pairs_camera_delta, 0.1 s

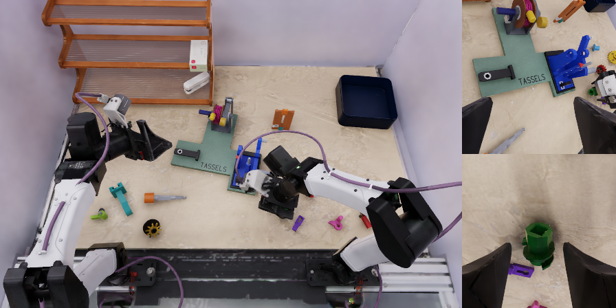R 152 156 989, -25 42 87, 25 -84 47, 55. L -197 -36 871, 64 -41 65, 75 16 -64, 89. Camera 966, 1 -48 -88

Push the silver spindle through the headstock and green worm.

R: position x=-1 y=-1 z=+2 rotation rx=+0.3 ry=+0.2 rz=+0.6 grip=+1 | L: position x=+0 y=+0 z=+0 rotation rx=+0.0 ry=-0.1 rz=-0.1 grip=+1
